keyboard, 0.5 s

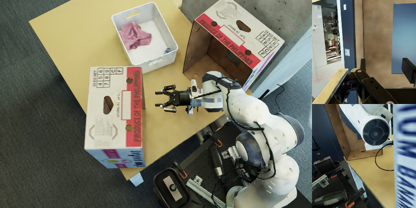R 12 1243 502, -99 13 1, -2 -1 -100, 60. Camera 1509, 1 93 36, 100 -1 0

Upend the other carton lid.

> a15 w17 i1 q1 j3 x1
